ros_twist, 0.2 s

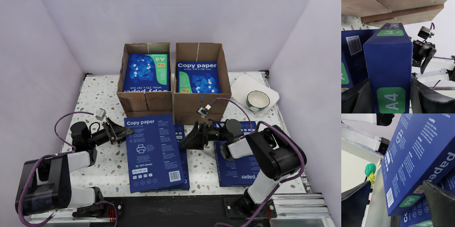R 219 -40 157, -2 100 5, 55 5 -84, 86. L 277 182 139, 54 -83 -12, -11 -21 97, 48. Camera -80 -1 851, 54 1 -84, 0 -100 -2

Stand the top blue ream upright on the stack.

right_twist: {linear: {x: 0.004, y: 0.000, z: -0.003}, angular: {x: 0.00, y: -0.04, z: -0.04}}
right_gripper: {position: 0.087}
left_twist: {linear: {x: -0.030, y: -0.005, z: 0.065}, angular: {x: 0.03, y: -0.36, z: -0.09}}
left_gripper: {position: 0.012}
